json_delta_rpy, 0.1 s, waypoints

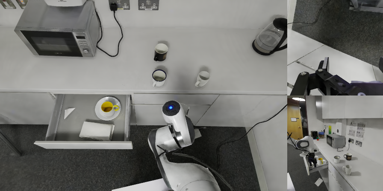R 360 -141 105, -6 -27 -96, -12 96 -27, 87. Camera 134 113 1073, 44 -10 -89, -21 -98 0

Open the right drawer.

{"arm": {"position": {"x": 84.4, "y": 53.2, "z": -46.5}, "rotation": {"roll": -16.3, "pitch": -5.8, "yaw": 23.8}}}
